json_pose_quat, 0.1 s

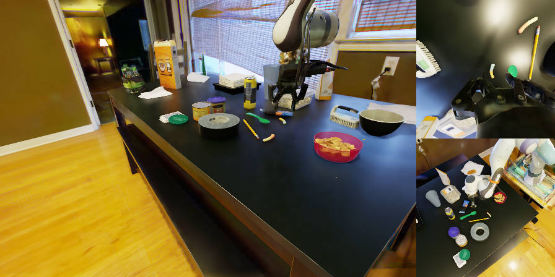R 579 -173 58, 3 1 -100, 63 78 3, 61. Camera 170 513 330, 71 -53 -45, -62 -78 -7
{"arm": {"position": [0.579, -0.173, 0.058], "rotation": [0.012, 0.332, 0.943, 0.010], "gripper": 0.061}}

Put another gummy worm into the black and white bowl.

{"arm": {"position": [0.581, -0.176, 0.048], "rotation": [-0.001, 0.336, 0.942, -0.002], "gripper": 0.060}}
